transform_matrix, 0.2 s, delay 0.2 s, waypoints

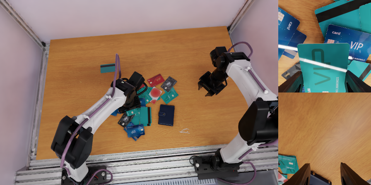R 328 -292 93, -11 14 -98, -81 -58 1, 38. L 294 71 60, 1 -3 -100, 23 -97 3, 53. Camera 68 32 864, 34 -1 -94, -9 -100 -2
right matrix: 0.570 -0.815 -0.108 0.328 -0.802 -0.580 0.143 -0.292 -0.180 0.005 -0.984 0.093; gripper: 0.038
left matrix: 0.974 0.228 0.007 0.294 0.228 -0.973 -0.030 0.071 0.000 0.031 -1.000 0.060; gripper: 0.053

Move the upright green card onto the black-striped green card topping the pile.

right matrix: 0.574 -0.812 -0.108 0.329 -0.800 -0.584 0.140 -0.292 -0.177 0.007 -0.984 0.092; gripper: 0.037
left matrix: 0.974 0.228 0.006 0.269 0.228 -0.973 -0.021 0.022 0.001 0.022 -1.000 0.060; gripper: 0.049
